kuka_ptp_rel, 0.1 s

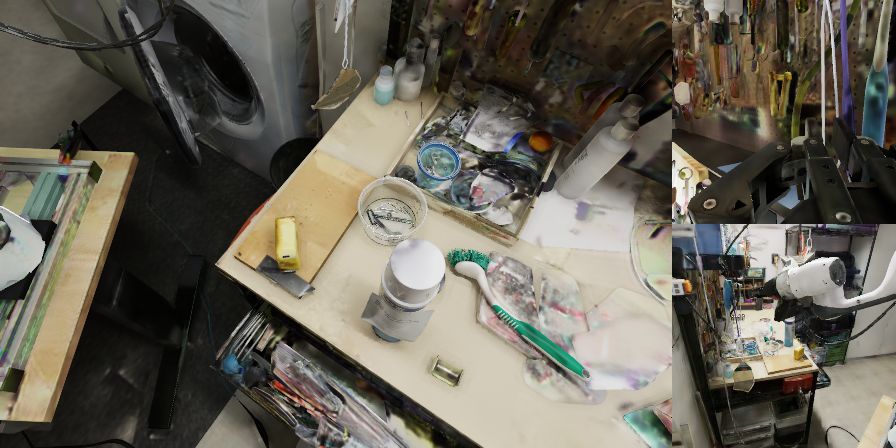R joints -7 -16 26 -120 -75 172 88, 610 285 435, 94 12 -31, -12 99 4, 16. Camera 687 -285 651, -3 45 -89, 100 6 0

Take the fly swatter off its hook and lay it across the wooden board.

GRIP(16.7)
